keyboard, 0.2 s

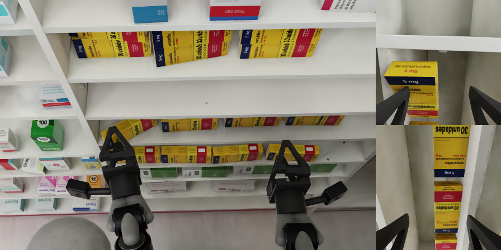R 196 901 329, -2 10 99, 0 99 -10, 67. L -148 895 356, -23 9 97, -3 -100 9, 68. Camera 810, 0 92 40, 100 0 0

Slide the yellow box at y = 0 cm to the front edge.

L> a7 f1 w7
